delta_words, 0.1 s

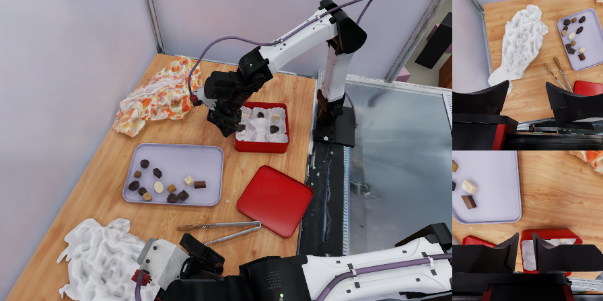R -9 722 565, -45 89 3, 10 2 100, 32. L -92 585 84, -70 64 30, 39 0 92, 86. Camera 817, -1 83 55, 100 1 0

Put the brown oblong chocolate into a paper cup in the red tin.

R left 30 near 74 tipaway 1 ccw 4 tipright 5 open 1 L right 0
